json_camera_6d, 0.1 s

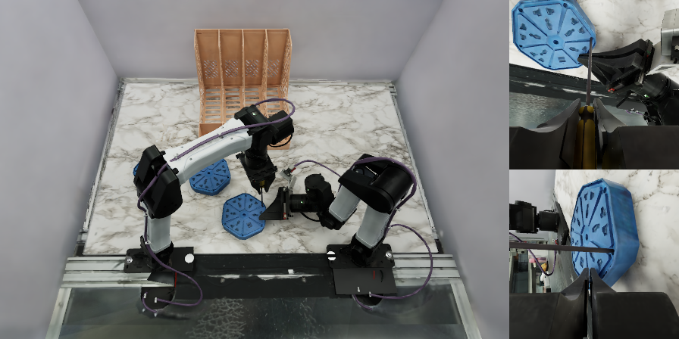R 30 144 978, -95 5 29, 30 16 94, 0. L 20 50 883, 3 50 86, 93 -34 17, 17. Camera 967, 3 -48 -88
{"right": {"position": [0.030, 0.144, 0.978], "rotation": [0.004, -0.986, 0.166, 0.297, 0.160, 0.941], "gripper": 0.000}, "left": {"position": [0.020, 0.050, 0.883], "rotation": [-0.378, -0.794, 0.476, 0.926, -0.338, 0.170], "gripper": 0.017}}

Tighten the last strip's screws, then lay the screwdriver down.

{"right": {"position": [0.030, 0.149, 0.984], "rotation": [0.002, -0.983, 0.186, 0.326, 0.176, 0.929], "gripper": 0.000}, "left": {"position": [0.012, 0.054, 0.889], "rotation": [0.209, -0.853, 0.478, 0.978, 0.168, -0.127], "gripper": 0.000}}
